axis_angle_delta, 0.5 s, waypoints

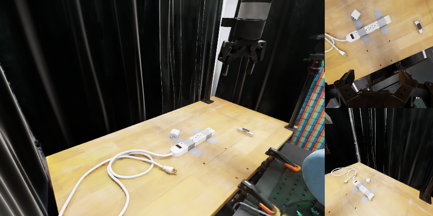R 371 -3 385, 7 -4 -100, -42 -91 0, 85. Camera 109 530 515, 69 -57 -44, -63 -78 1

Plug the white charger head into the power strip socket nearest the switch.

position: 8.9 0.5 -7.7; rotation: -0.03 -0.27 0.96 37.7
